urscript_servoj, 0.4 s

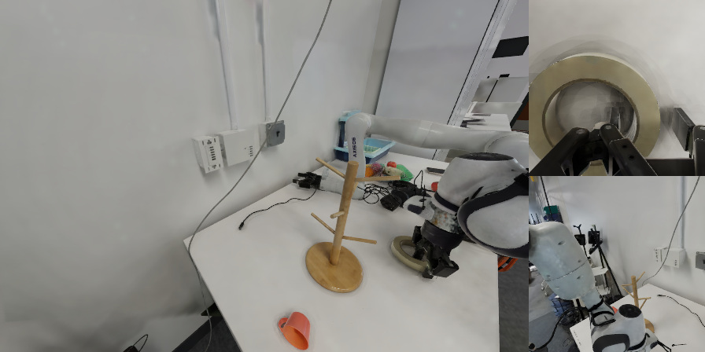R joints -12 37 -2 -131 7 167 -56, 488 -134 14, 0 0 -100, -59 81 1, 52. Camera 521 409 499, 70 -55 -45, -64 -77 -5
servoj([-0.2166, 0.6525, -0.0267, -2.2780, 0.1185, 2.9187, -0.9728])
rq_move(102)

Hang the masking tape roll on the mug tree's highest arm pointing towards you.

servoj([-0.2130, 0.6439, -0.0303, -2.2851, 0.1176, 2.9170, -0.9745])
rq_move(103)
